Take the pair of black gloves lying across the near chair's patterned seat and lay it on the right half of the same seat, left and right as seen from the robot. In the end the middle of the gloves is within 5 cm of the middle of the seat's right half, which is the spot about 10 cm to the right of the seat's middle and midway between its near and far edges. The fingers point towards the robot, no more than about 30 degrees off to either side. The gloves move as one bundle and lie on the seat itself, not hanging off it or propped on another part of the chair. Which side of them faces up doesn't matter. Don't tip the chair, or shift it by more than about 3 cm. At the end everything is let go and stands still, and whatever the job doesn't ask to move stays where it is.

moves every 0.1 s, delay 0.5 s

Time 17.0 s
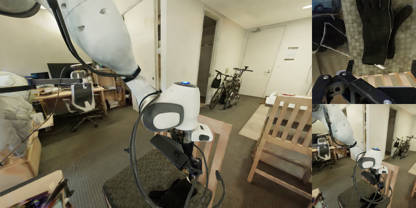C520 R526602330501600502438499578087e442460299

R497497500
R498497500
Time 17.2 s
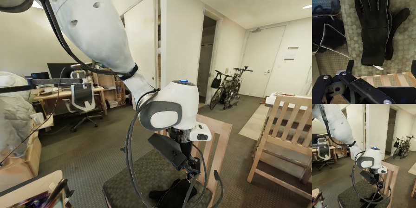C520 R525602329501600502438499579087e441460298

R499498499
hold
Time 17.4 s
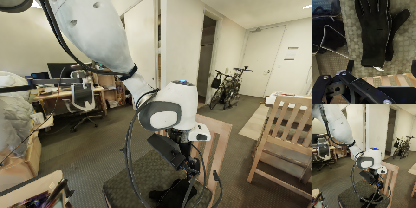C520 R524602329501600501438500579087e441460298

hold
hold
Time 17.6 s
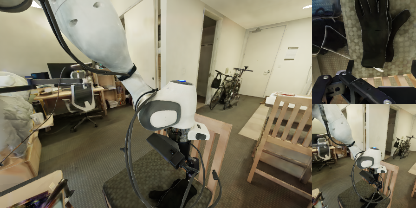C520 R524602329501600500439500579087e441459298

hold
hold
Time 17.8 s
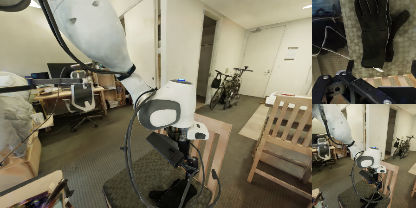C520 R524601329500600500439501579087e440459298

hold
hold
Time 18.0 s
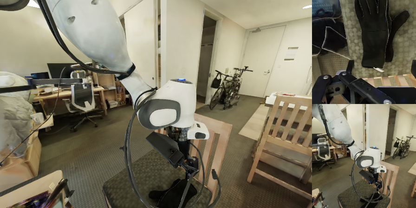C520 R524601329500600500439500579087e440459298

hold
hold
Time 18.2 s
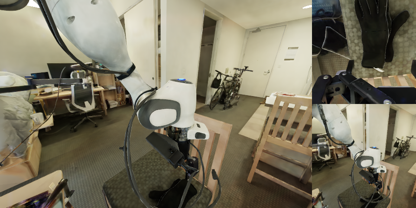C520 R524601329500600500439500579087e440459298

hold
hold
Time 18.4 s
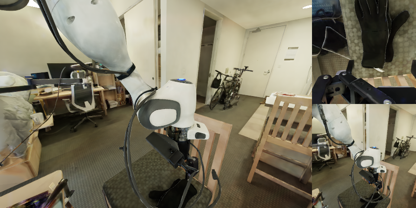C520 R524601329500600500439500579087e440459298

hold
hold
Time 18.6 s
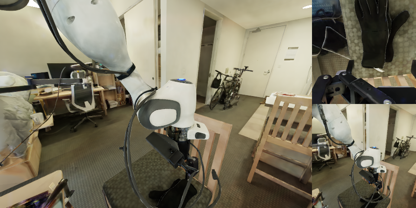C520 R524601329500600500439500579087e440459298

hold
hold
